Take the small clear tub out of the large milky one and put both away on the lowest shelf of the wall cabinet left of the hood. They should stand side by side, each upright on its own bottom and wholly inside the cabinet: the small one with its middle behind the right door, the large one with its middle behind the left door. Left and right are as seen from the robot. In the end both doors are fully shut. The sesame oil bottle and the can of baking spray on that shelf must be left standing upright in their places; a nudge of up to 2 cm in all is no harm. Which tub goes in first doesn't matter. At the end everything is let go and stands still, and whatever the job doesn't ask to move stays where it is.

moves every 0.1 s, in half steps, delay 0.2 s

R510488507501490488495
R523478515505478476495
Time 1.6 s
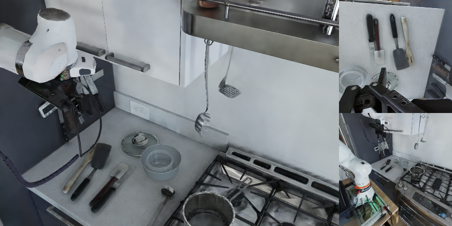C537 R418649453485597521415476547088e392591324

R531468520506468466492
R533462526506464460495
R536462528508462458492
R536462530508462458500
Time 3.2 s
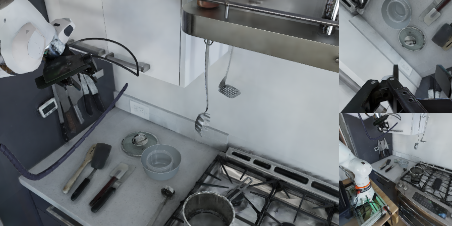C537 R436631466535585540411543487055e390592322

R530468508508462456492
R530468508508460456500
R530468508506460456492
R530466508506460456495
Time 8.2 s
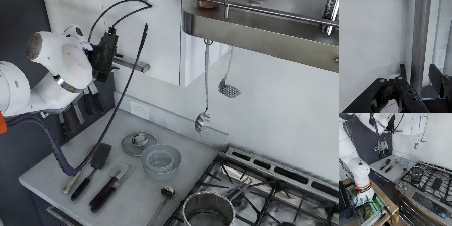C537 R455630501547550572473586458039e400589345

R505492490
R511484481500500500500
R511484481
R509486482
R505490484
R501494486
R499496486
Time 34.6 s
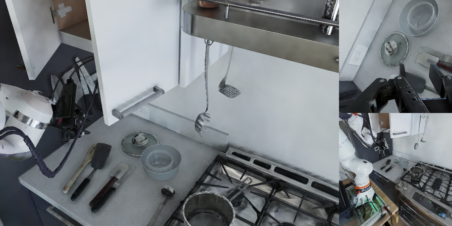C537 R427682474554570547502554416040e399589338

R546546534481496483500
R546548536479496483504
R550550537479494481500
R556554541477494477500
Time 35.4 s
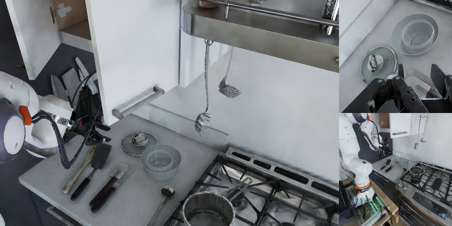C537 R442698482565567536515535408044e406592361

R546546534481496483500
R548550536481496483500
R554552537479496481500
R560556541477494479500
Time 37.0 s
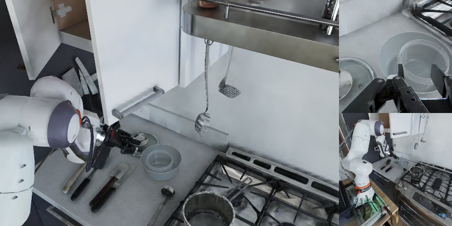C537 R470728498582553522529495404044e419614396

R513504511494500492500
R511504509494500492500
R511506509494498492500
R506502508494498494500
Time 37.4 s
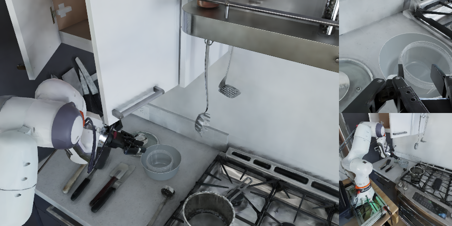C537 R472731500583551521529492405044e420617399

R504498504
R502494502
R500490502
R500490500
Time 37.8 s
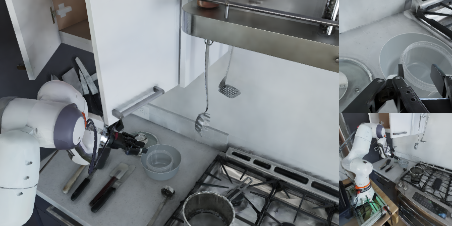C537 R473732501584550521530490405044e420618400

R498490500
R498492498
R498494498
R500496496
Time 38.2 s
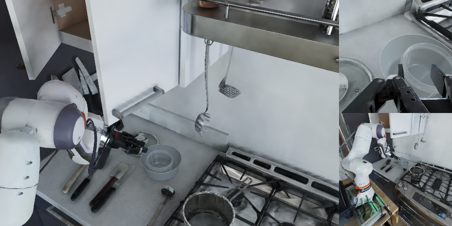C537 R474732501584550521530489405044e420619401

R500498496
R500498496
R500498496
R498498496
R498498496
R498498496
hold
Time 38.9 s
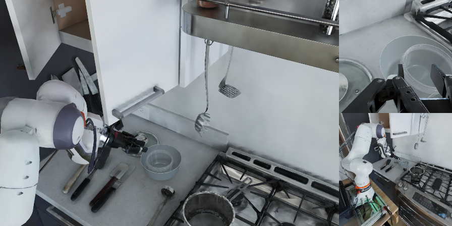C537 R474731501585549521530488405044e420619401

hold
hold
hold
hold
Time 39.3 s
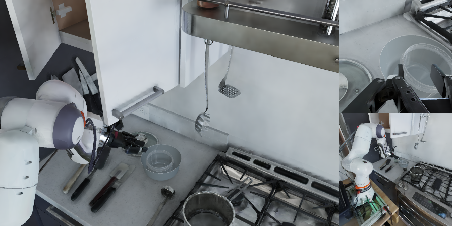C537 R473731501585549520530488405044e420618401

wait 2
R520506507
R541512518
R560518529
R568526540
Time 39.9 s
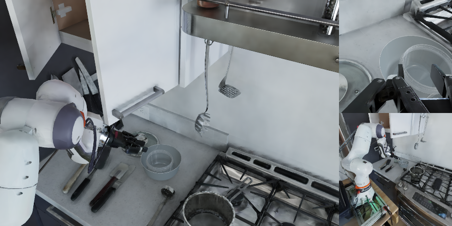C537 R474731501585549520529488405044e420619401

R573536550
R573542554
R555548547
R534554538
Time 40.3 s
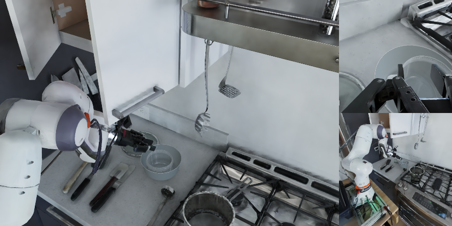C537 R483731503586548518528487405044e422621402

R516556531
R507556528502494502500
R505552524504496502500
R507550524506496502500
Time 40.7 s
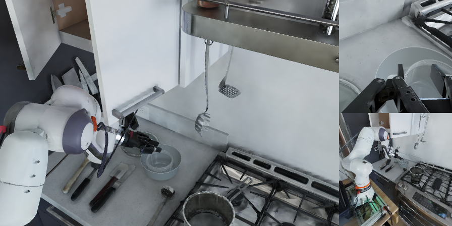C537 R488736505585549517527487405044e425626405

R507548522506496502500
R507546520506496502500
R507538520508496502500
R507532520508496500500
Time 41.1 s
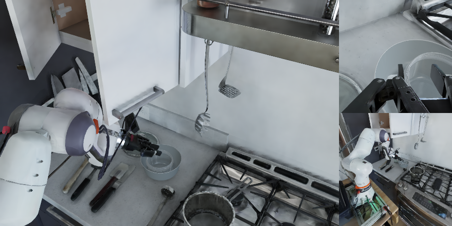C537 R488741505585550517528485405044e425629407

R505526522508496500500
R505522522508496500500
R505520522508496502460
R505518520508496502460
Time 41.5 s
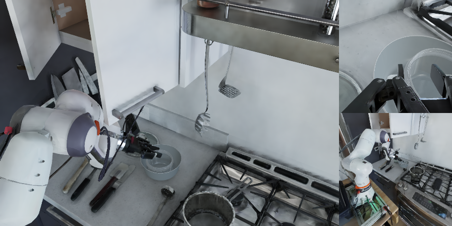C537 R488743505585550517528485405044e425630407

R505518520508496502460
R505518518508496502469
R505518516508498500479
R503514510506498500490
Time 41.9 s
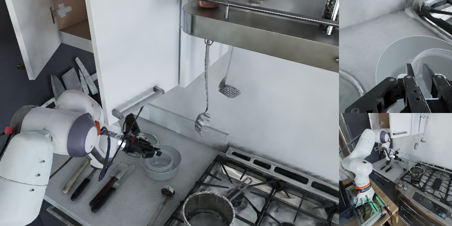C537 R488744506585550518529486405015e426631408

R500514506502500502493
R498514500500500502493
R498514498500500502493
R498514496
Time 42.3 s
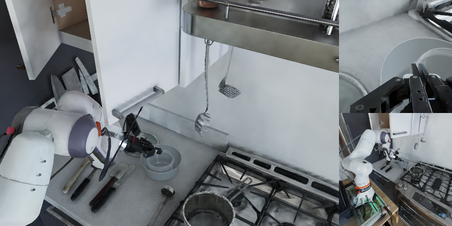C537 R489744508585549520529488405007e426632408

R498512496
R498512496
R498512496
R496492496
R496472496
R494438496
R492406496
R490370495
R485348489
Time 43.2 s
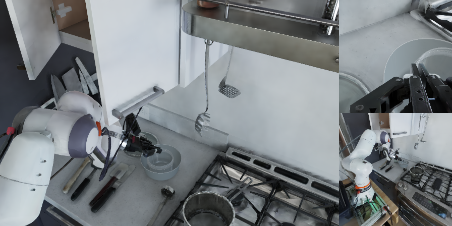C537 R489743509585549521530490405007e426631408

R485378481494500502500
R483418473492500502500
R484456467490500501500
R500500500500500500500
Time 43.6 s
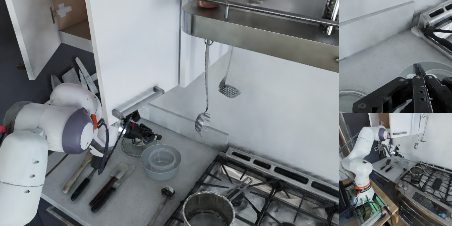C537 R489727513585548523530493405000e424625404

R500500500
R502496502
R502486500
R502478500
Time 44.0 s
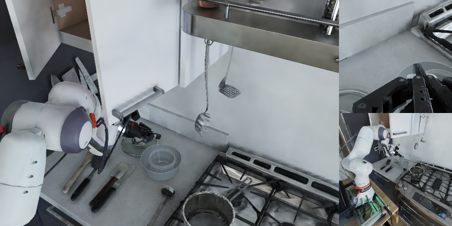C537 R489727512584549523530493405000e424624403

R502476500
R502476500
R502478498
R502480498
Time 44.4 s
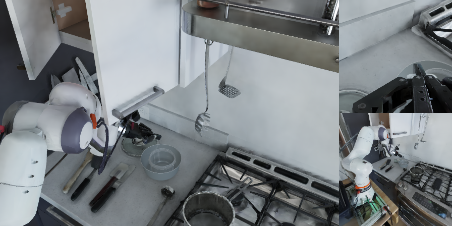C537 R489727513584549523530494405000e424624404

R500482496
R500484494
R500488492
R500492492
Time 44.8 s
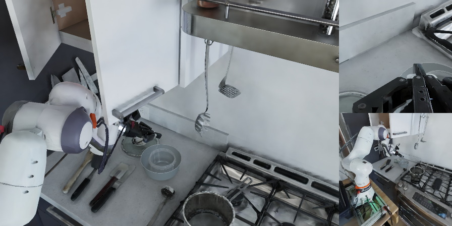C537 R489726513584549524530495405000e424624404

R497498490
R497500490
R498500492
R498500494
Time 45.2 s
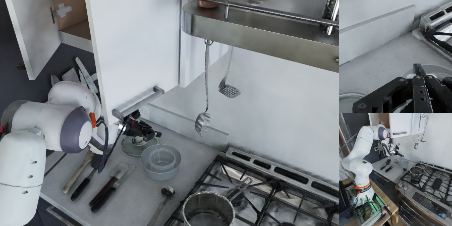C537 R489725513584548524530494405000e424623403

hold
hold
hold
hold
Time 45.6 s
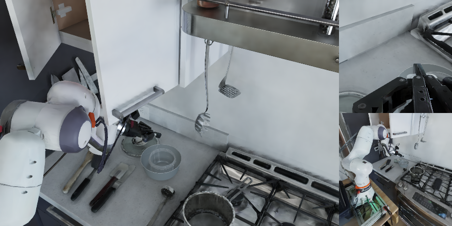C537 R489725512585548523530493405000e424623403

hold
R504510498498500500520
R504518496496500500520
R506524494494500500517
R504522496496500500507
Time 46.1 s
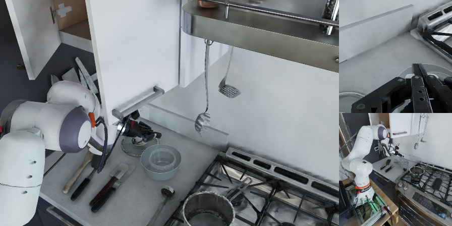C537 R489725512585548523530493405008e424623403

R504524500496500500520
R504528500496500500520
R504530502496500500517
R504532502496500500508
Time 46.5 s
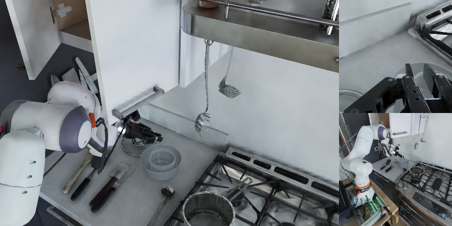C537 R490726510585548522530490405028e424623403

R504530504
R502524506
R502518508
R503514510
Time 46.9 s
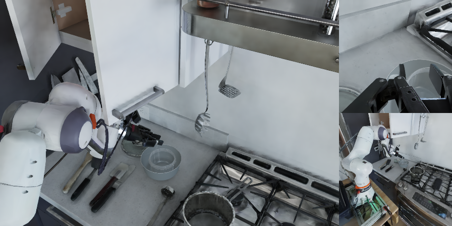C537 R490729509585549521530489405041e424624403

R503512510
R503510510
R503508510
R503504510
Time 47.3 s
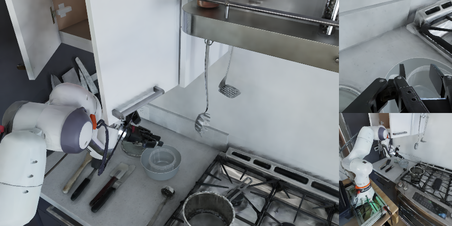C537 R490730509585549521530488405041e424624404

R502502508
R502500506
hold
hold
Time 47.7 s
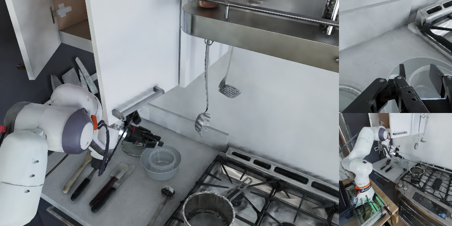C537 R490731510585549521530488405041e424625405

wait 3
R506514500498502500500
R512528503
R512538501
R508544502
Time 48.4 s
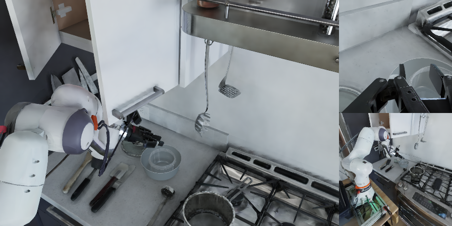C537 R491732510585549521530488405041e425626405

R504544504
R500540506
R500528506
R500524506
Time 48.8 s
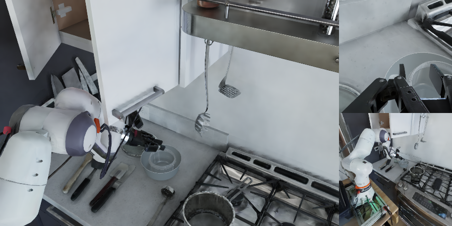C537 R492738510585549519530486406041e425630407

R500522504504502504500
R500520502506502504500
R500522502506502504500
R500522500506502504500
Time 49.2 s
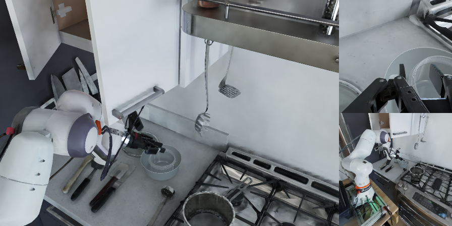C537 R492741510585549519530485406041e426632408

R500522502506502502500
R500520502506500502500
R498516502506500502500
R498512502506502504500
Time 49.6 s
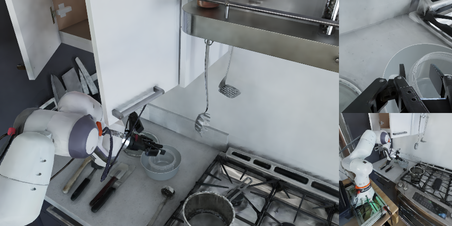C537 R492744510585549519530485406041e426633409

R498508504506502504500
R498506504506502504460
R498506502506502504460
R498506502506502504462
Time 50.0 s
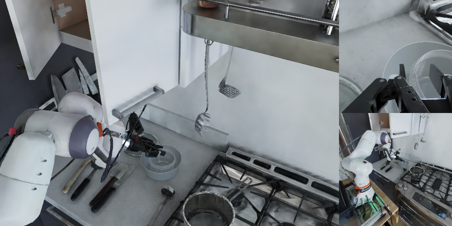C537 R492745510585549519530485406039e426634410

R498506502504500504473
R498506502504500502483
R498504502502500502491
R498504500502500502491
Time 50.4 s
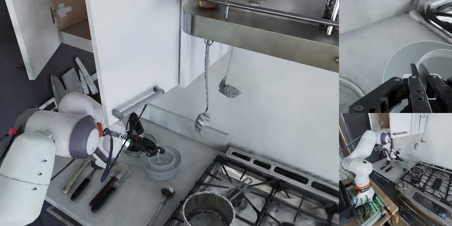C537 R492745510585549519529487405010e426634410

R498504500500498502491
R498504500
R498504498
R498504498
